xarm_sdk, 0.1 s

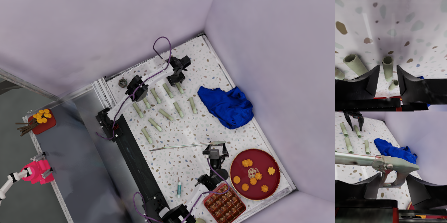R 462 -137 173, 59 79 -16, 78 -51 37, 70. L 491 302 18, 0 1 -100, 100 -5 0, 47. Camera 219 -13 1434, 9 13 -99, 84 -54 0
right.set_servo_cartesian([462.1, -137.3, 173.3, 113.2, -66.3, 121.6])
right.set_gripper_position(669)
left.set_servo_cartesian([491.4, 302.2, 18.2, 180.0, -0.4, 87.3])
left.set_gripper_position(447)

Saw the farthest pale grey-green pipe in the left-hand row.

right.set_servo_cartesian([462.1, -137.3, 173.2, 113.2, -66.3, 121.6])
right.set_gripper_position(290)
left.set_servo_cartesian([491.7, 302.1, 20.3, 180.1, -0.4, 86.9])
left.set_gripper_position(14)
